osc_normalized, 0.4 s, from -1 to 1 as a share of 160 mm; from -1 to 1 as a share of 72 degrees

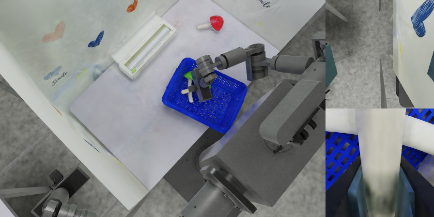R 319 -160 40, 18 -11 -98, 85 -48 21, 18. L 341 473 430, 30 -1 -95, -1 -100 1, 82. Camera 142 271 1234, 18 -19 -96, -72 -69 0

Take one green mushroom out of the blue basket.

[0.042, -0.048, 0.359, -0.017, -0.021, 0.034, 0.73, 0.000, 0.000, 0.000, 0.000, 0.000, 0.000, -1.00]
